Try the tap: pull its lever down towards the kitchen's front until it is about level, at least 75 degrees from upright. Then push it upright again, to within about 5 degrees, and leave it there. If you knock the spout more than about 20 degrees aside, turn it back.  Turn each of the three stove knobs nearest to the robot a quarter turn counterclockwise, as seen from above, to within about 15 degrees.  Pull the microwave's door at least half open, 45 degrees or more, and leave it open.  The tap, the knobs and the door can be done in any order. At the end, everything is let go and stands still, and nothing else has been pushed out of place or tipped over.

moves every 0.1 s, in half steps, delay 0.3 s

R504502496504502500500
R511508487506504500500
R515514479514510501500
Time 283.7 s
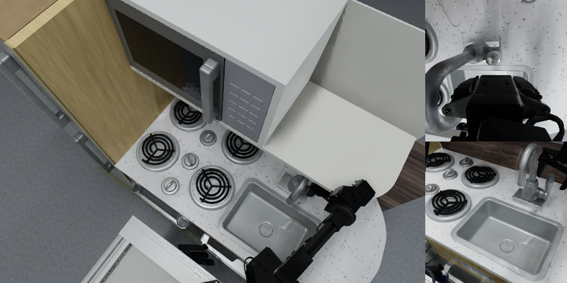C566 R565690294482598512423479560051

R520516473522514499500
R520518469526522498500
R518518471528526500500
R514518475522526503500
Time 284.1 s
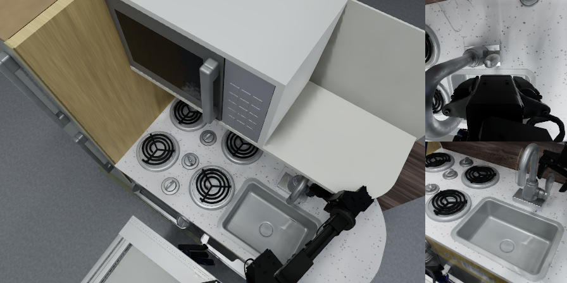C566 R566692294483597520425474561051

R517516477520528505500
R517514485513530509500
R517510487507534512500
R518508493503536514500
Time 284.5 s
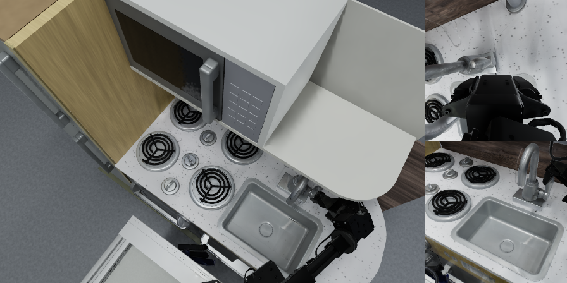C566 R569696291488591541437462567051

R516508495501534516500
R518508499503534516500
R518512499501536518500
R520510499501536518500
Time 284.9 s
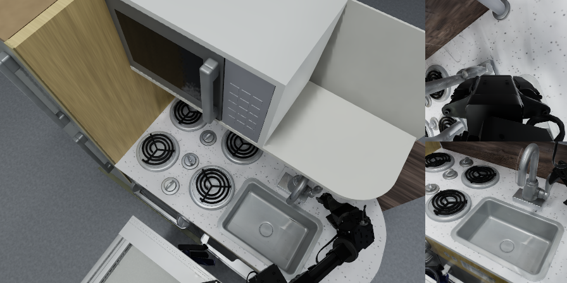C566 R571696291492587548456454577051

R516508501501534516500
R510508505501532518500
R507508510501532518500
R503508514501532518500
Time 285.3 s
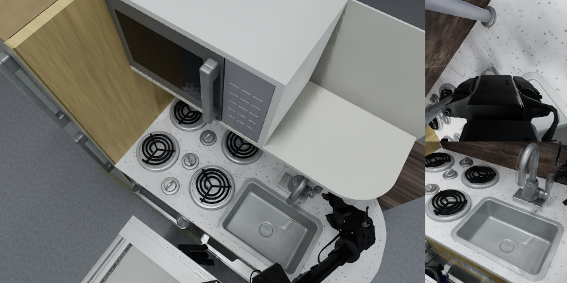C566 R573697292494586551483449584051

R501506516503532518500
R495506518503530518500
R491506521501530520500
R482506525501528520500
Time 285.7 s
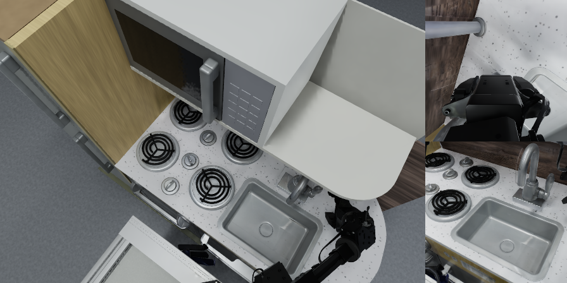C566 R575697294498584554512447584051

R476506524501522516500
R475506520501514512500
R479506513501508510500
R483504511501506508500
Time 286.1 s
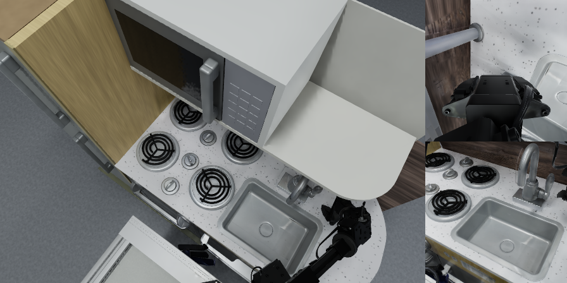C566 R575697298500583556538448576051

R483504511498506506500
R483504509498506504500
R484502507498504504500
R486502505
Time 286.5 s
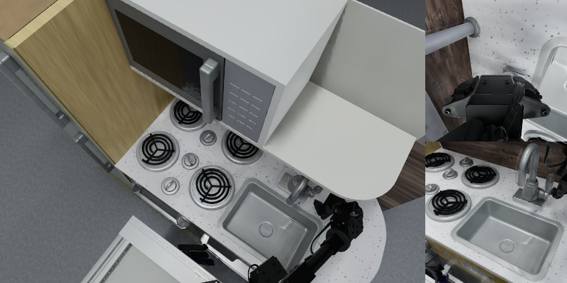C566 R572698301499582557547450573051

R488502505
R490504503
R494504500
R496502498
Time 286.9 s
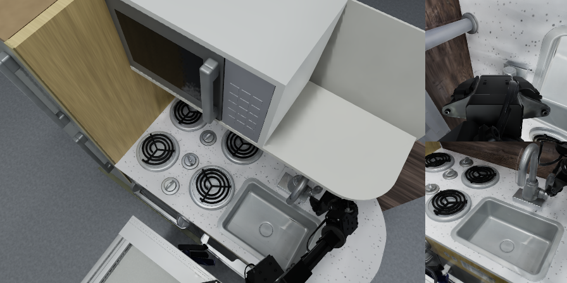C566 R570698303500582557551451571051

R498504496
R498502498
R498504496
hold
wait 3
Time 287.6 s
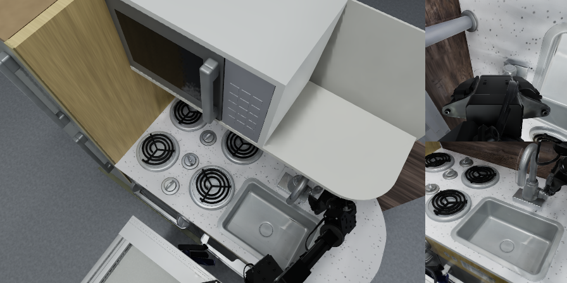C566 R569698304499582557551452571051

R496500496504500498486
R493500492508500495486
R491502483517500489492
R488504475525502484500
R486512467525504482500
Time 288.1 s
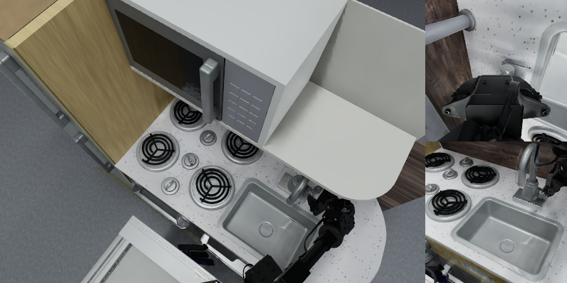C566 R568699303499582558551451571042

R490518463527504482500
R490524467527504482500
R494530466527506482500
R496534474525506484500
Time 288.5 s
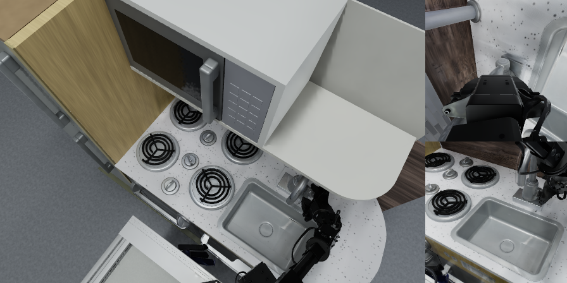C566 R563700301507570571541433562038

R501532480523506488500
R501534482516504495500
R501532486512504495500
R503526490512504495500
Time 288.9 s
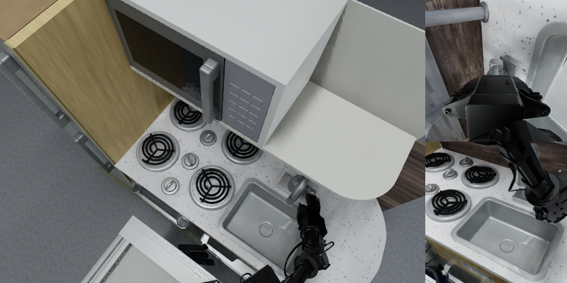C566 R561703297517552584529416546038

R503524492510504495500
R503524492508502495500
R501522492506502498500
R503522492506504500500
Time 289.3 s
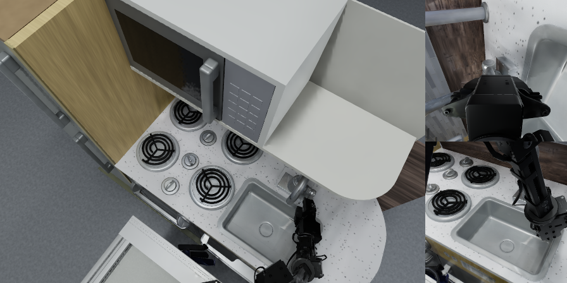C566 R561707296519543588525411538038

R504520494508504497500
R506516494
R503512492
R504508494
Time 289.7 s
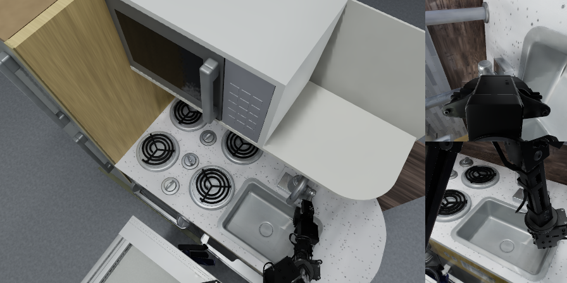C566 R561710296521535591521407531038

R504506494
R504506494
R504506494
R504504496
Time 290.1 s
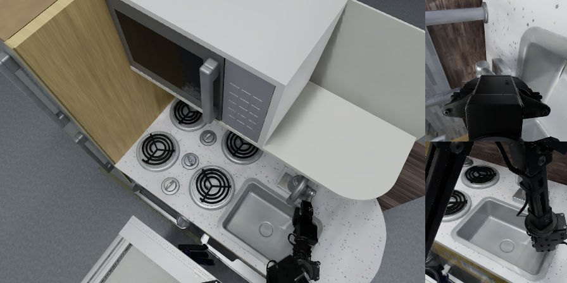C566 R561711295522534591521407530038

R504502496
hold
hold
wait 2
R500494502496498502500
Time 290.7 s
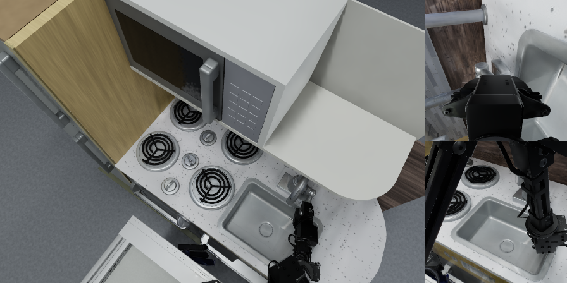C566 R561711295522534591521407529038

R500490500492498507500
R502476502483500511500
R502464504475500514500
R507454512473498514500
R507446520473494514500
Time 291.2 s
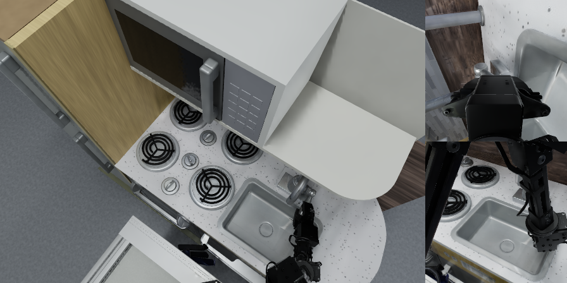C566 R561711294521539589526410533038

R514448527473494512500
R516446537475494510500
R519452541476494508500
R515464539480494507500
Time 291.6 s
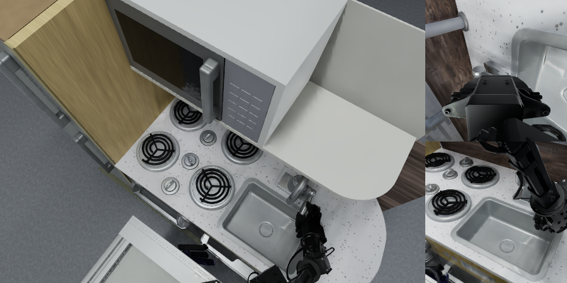C566 R562708293513562577543426552038

R508476534486494507500
R506484530488494505500
R504490526490496505500
R504492526492496505500
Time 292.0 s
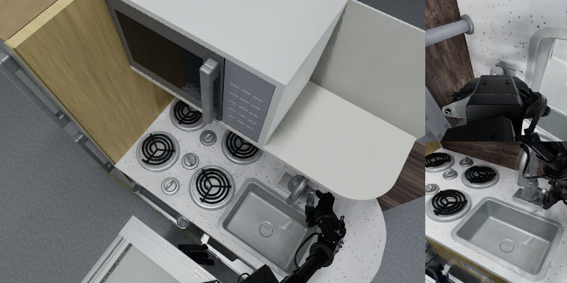C566 R567700298507575566549440563038

R504492524492494505500
R501494520494494502500
R501494520496496500500
R501494520496496500500
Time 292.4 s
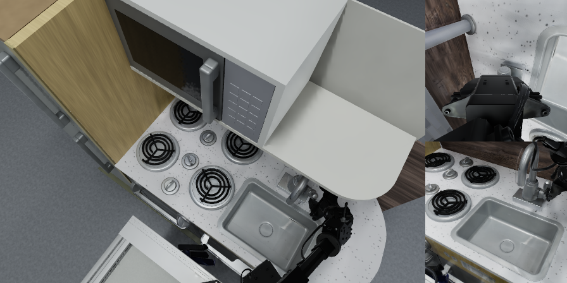C566 R568699301503579561552447567038

R499494518
R497496512
R495496510
R495494510
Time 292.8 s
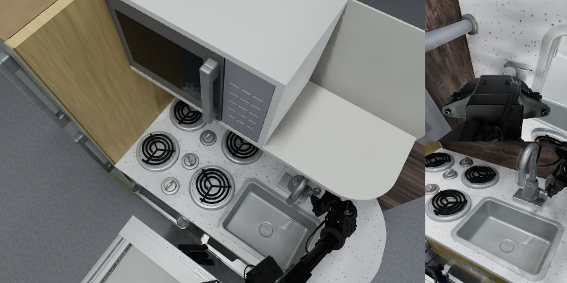C566 R570698303501581558552450569038

R495494508
R495494508
R495496508
R496496506
R498496504
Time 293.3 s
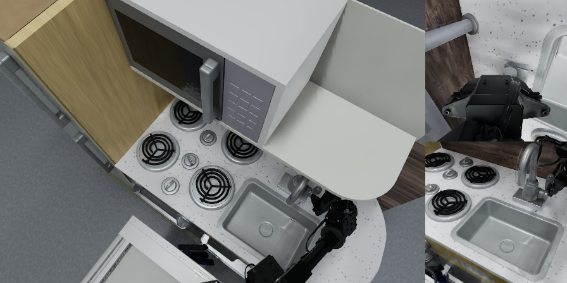C566 R570698303501581558552450569038

R498498502
hold
hold
hold
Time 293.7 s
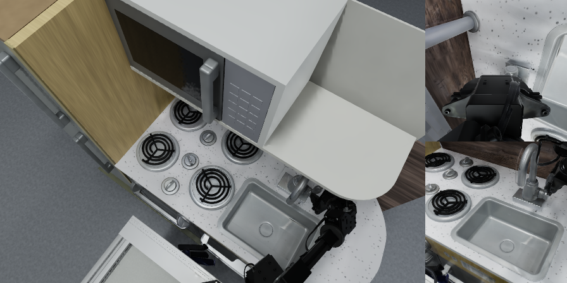C566 R569698304500581558551450570038

hold
R500500500500502502508
R502500498500502500508
R502500500500500500506
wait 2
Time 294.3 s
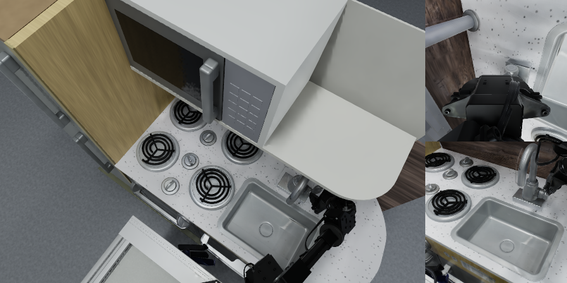C566 R569698304500581558551450570042

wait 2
R508498493
R515500487
R526502470498500500500
R531504460498498498500
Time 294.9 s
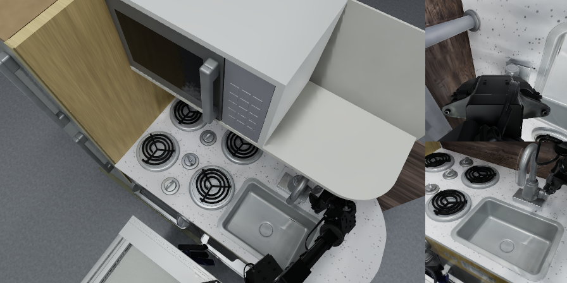C566 R569698305500581558551450570046

R520504443496494496500
R502506432494490496500
R477508431492486495500
R466504436491484493500
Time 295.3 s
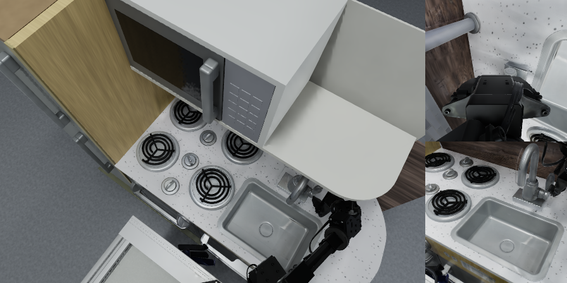C566 R571698301498581558548450572046

R454502443491484493500
R450504447491482491500
R447506451491480491500
R447506453491480491500
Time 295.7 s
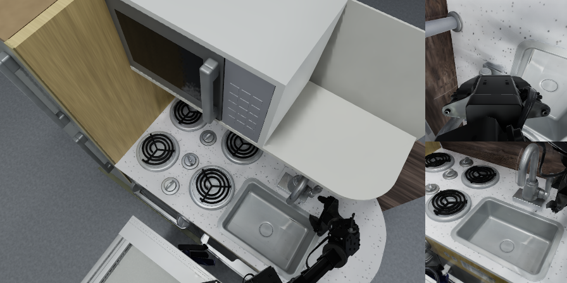C566 R566700290494585553537453580046

R445506460491480491500
R442506468491480491500
R437504486491480491500
R434504498491478491500
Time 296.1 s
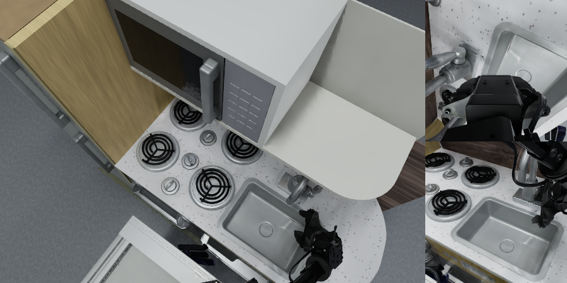C566 R554702281490588546522457587046

R427504511491474491500
R423506515491474493500
R423504519491474493500
R425504523491474491500
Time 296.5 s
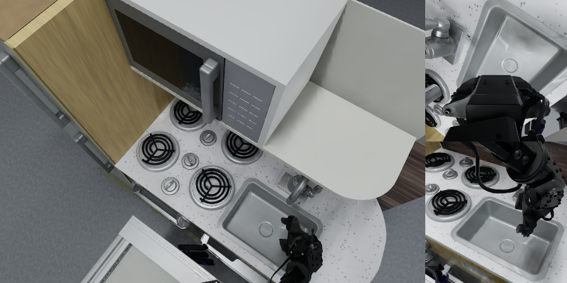C566 R543703277490591539508461592046

R426502527491472491500
R424500531491470493500
R424500533491470493495
R426500535491472491495
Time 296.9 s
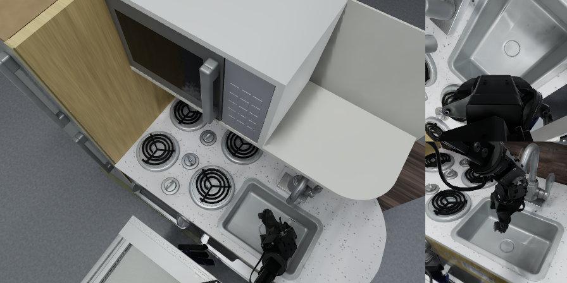C566 R530704281490594532492468594046

R426500537491472491495
R426500537493470492500
R424500535493470492500
R426504533489470493500
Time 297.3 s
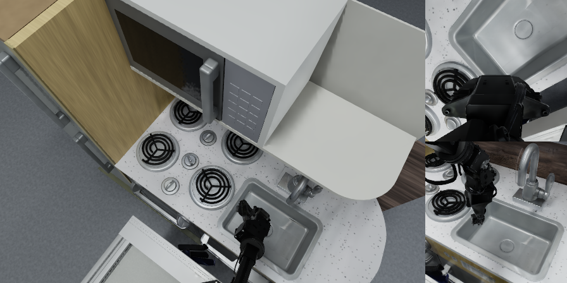C566 R516705286490597523476475594041

R424504531489470493500
R426504531489472493500
R426504531489472493494
R426506531489472493494
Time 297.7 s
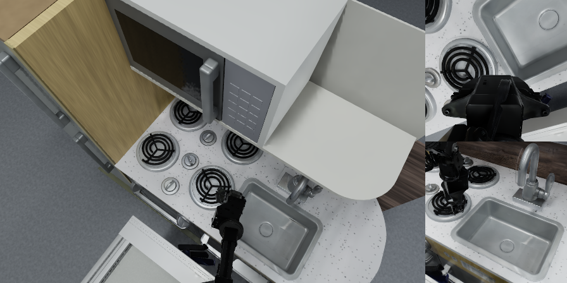C566 R504704293492598517459481589040

R426508529489474493500
R428508529489474493500
R430510529491476493500
R428514527492480495500
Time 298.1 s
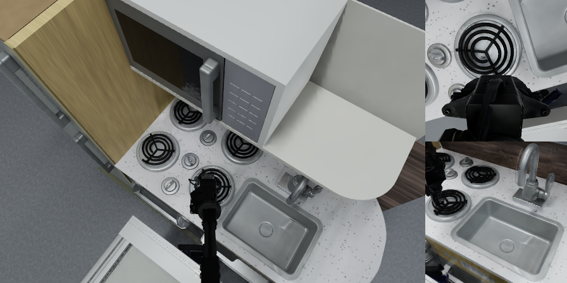C566 R493704299494599511446488583035

R429520525492482495500
R437524524494484494500
R459518515496490496500
R472524508496494498500
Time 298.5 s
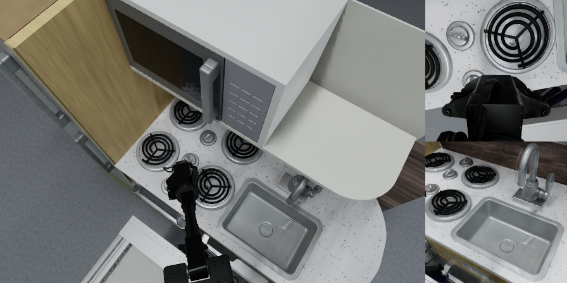C566 R478705306497600504433495574035

R478530507
R480532507498498498500
R486522503
R492520503
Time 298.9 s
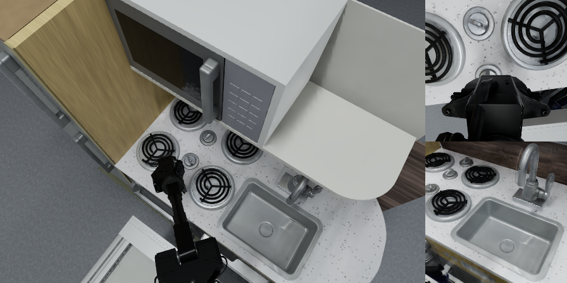C566 R470708309498600501429498570035

R496520504
R498520502
R498518502
R498518502
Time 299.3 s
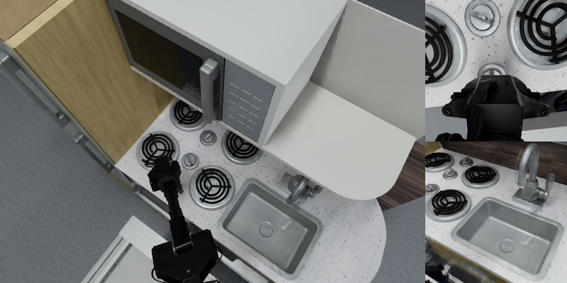C566 R468712310499600500428499570035

R500518500
R500516500
R502510500500500498472
R502508498500500498472
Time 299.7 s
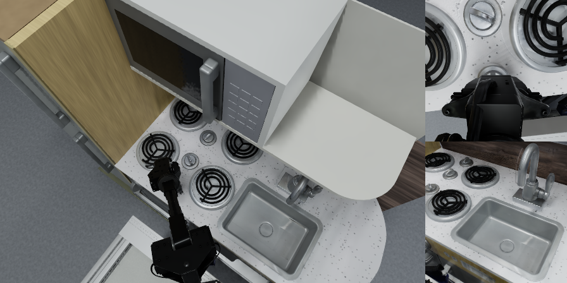C566 R467715310499600500428499570035

R500504500500500500484
R502504498
R504504498
R504504498
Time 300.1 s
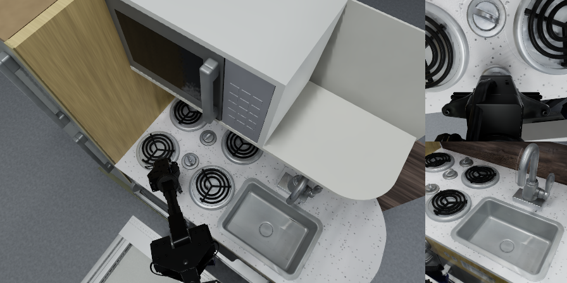C566 R467716311499600502428498569007

R504504500
R502504498
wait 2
R500500500500456498500
R500500500500410498500
R502502500500396500500
R502502500500396500500
R502500498500396500500
R500500498500396500500
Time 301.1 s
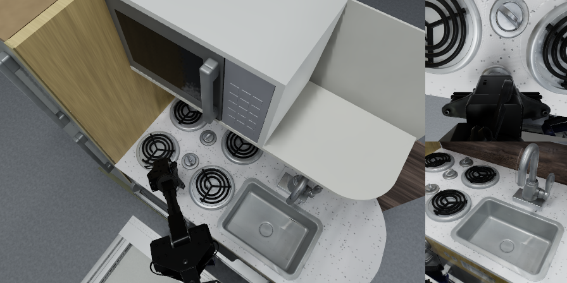C566 R467716311499600502406498534008

R500502498500398498500
R500500498500398500500
R500500498500442500527
R500500498500486500527
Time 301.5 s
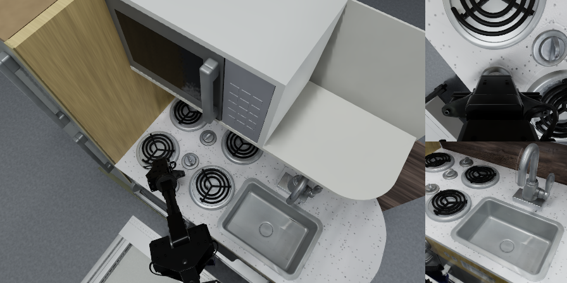C566 R466716312498600503410500456008

R502500498500500500518
hold
hold
hold
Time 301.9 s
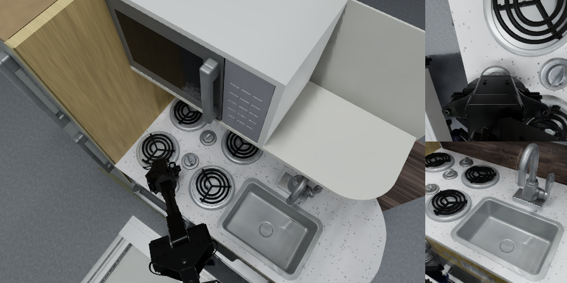C566 R466716311498600502432501427032

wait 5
R500488502
R500478502
R505462508500504500500
R509446517500508500500
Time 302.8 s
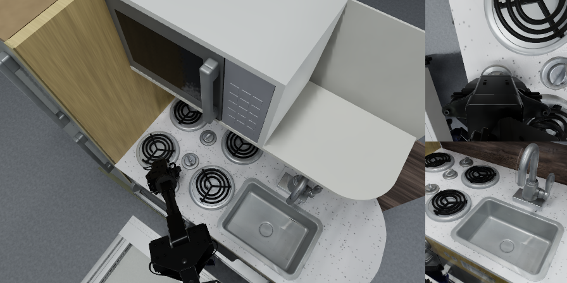C566 R466717311499600502432500427034

R520452537504518500500
R531466548504528502500
R542486553502534502500
R546496559502538500500
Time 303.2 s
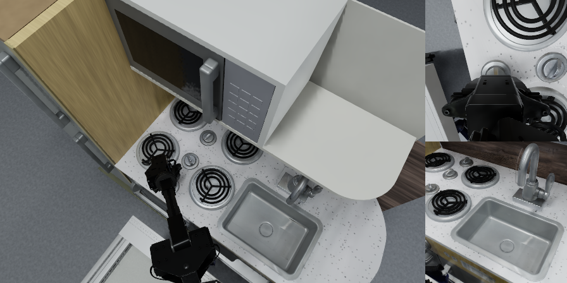C566 R467712311500600499431499428034

R546512555498536498500
R541516549498530500500
R530514532498520500500
R521522521498514500500
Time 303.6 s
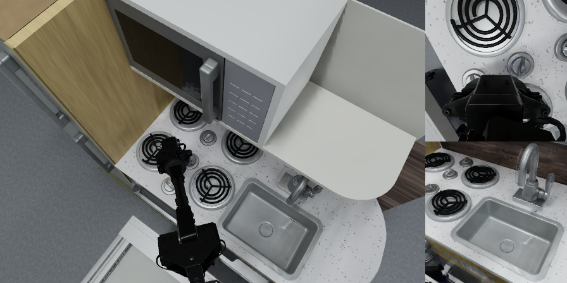C566 R474706322499600503415501447034

R515526517500510500500
R513528515500508500500
R511520511500506500500
R507516510
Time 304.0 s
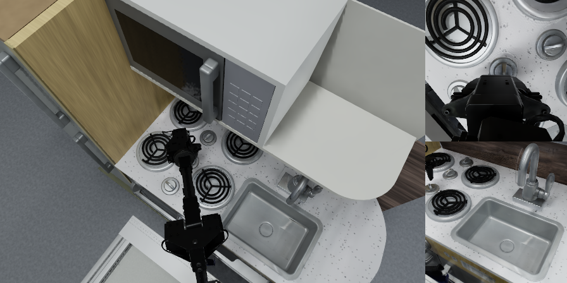C566 R479709328500600501410500457034

R503514508
R502516506
R502516504
R504514504
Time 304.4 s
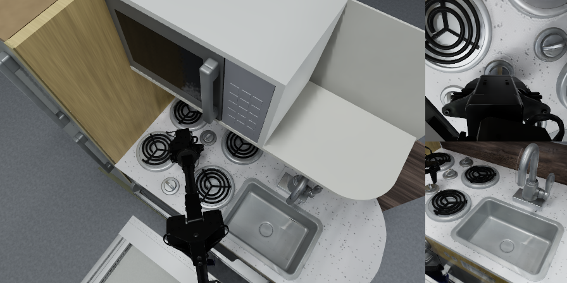C566 R480712329500600501409500459034

R502514504
R502514504
R502508504500504500473
R502504504500504500473
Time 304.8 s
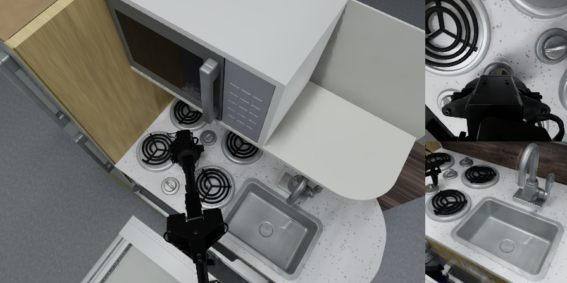C566 R480715330500600501409500460034

R502502502502502500484
R502500502
hold
R496500504
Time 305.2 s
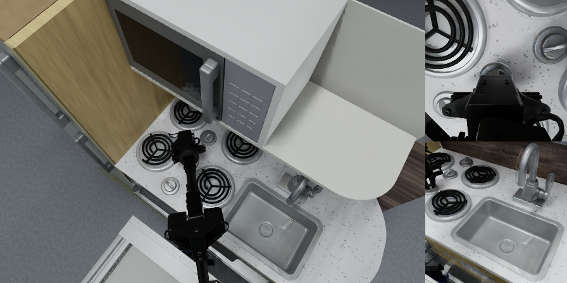C566 R481717330500600501408501461008

R498500504
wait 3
R500498502500454500500
R500500502500410500500
R500500500500396500500
R500500500500396500500
R500502500498396500500
R500500498498396500500
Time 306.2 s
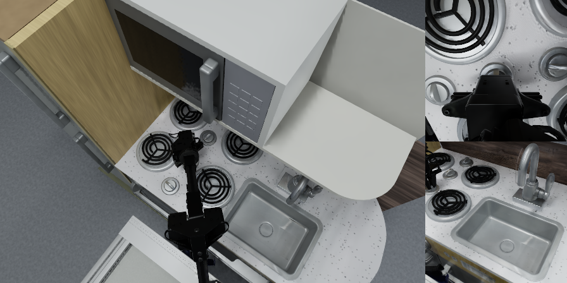C566 R482717330500600501432501427008

R500500498498396500500
R500500496498396500500
R502502496498442500526
R502502496496488500526
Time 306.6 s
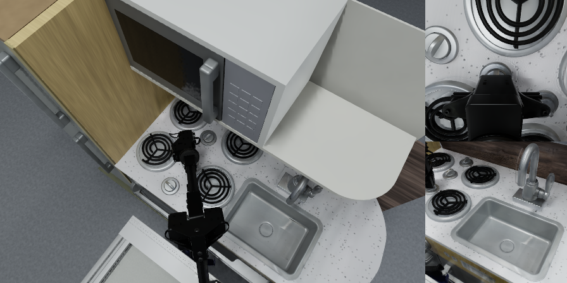C566 R482717331500600502504502400008

R500498496498500500518
R498500494
R498500494
R500500496
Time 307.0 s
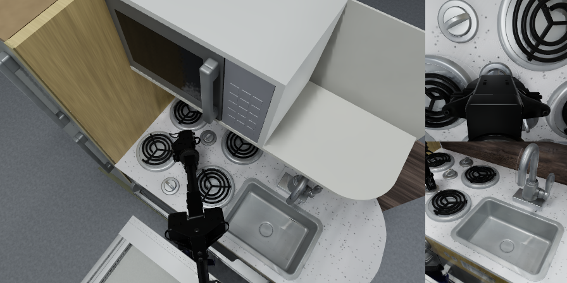C566 R482717332499600503539503408032

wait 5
R500478498
R500458500
R500448500
R498438504
R498460504502546500500
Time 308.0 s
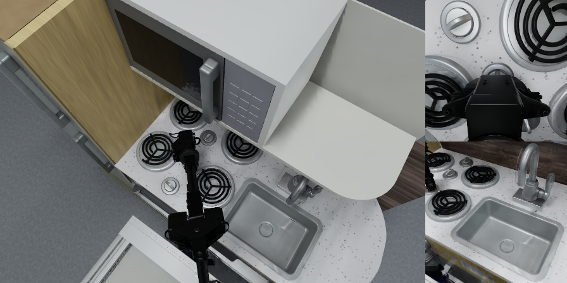C566 R482716331499600500538500408034

R500484504502594500500
R500496502502608500500
R500496502500610500500
R500498500500608500500
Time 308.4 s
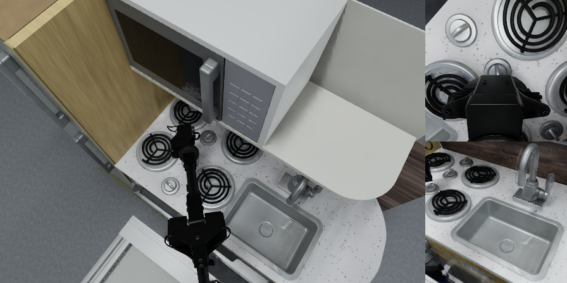C566 R482708331499600501514501401034

R500498502502608500500
R500500502500608500500
R500498502500608500500
R502498502500608498500
